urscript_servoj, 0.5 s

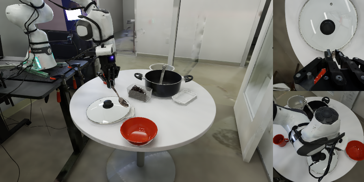R joints -29 32 3 -113 -7 151 11, 577 -271 176, 7 -6 -100, 52 86 -1, 14. Camera 838 -971 549, -16 86 -48, 98 19 0
servoj([-0.4999, 0.5597, 0.0601, -1.9752, -0.1187, 2.6329, 0.1955])
rq_move(213)

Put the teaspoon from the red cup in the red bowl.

servoj([-0.5504, 0.7634, 0.0658, -1.7163, -0.1149, 2.6353, 0.1129])
rq_move(255)
